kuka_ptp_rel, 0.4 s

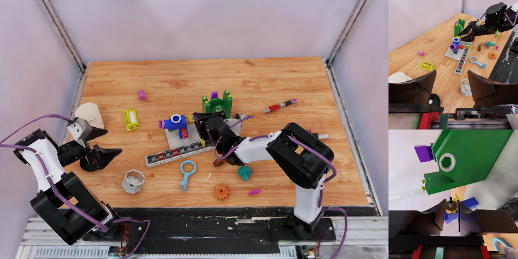R joints 47 108 49 34 27 102, 378 27 105, 89 28 -37, -35 -11 -93, 27. L joints 43 72 53 -87 78 106, 227 296 216, 62 -76 -21, -77 -63 0, 85. Camera -179 3 955, 51 4 -86, 1 -100 -4

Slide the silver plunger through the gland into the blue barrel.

R: PTP_REL {A1 0.06, A2 -0.24, A3 -0.21, A4 0.01, A5 0.06, A6 0.03}
L: GRIP(85.6)
